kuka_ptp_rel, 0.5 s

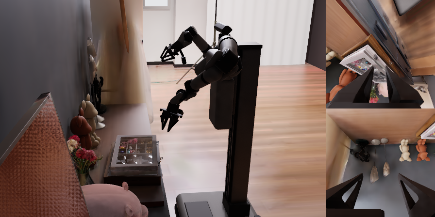R joints 46 72 123 -141 12 -67 -76, 280 -253 399, 78 0 -62, 2 100 2, 89. L joints -75 70 -107 -138 -40 40 -54, 307 183 136, 33 16 -93, -78 60 -18, 30. Camera 482 1800 838, -9 -93 -34, -100 10 0

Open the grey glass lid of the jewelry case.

L: PTP_REL {A1 -7.86, A2 -1.97, A3 -12.44, A4 3.38, A5 -15.44, A6 -5.58, A7 5.25}
L: GRIP(29.6)
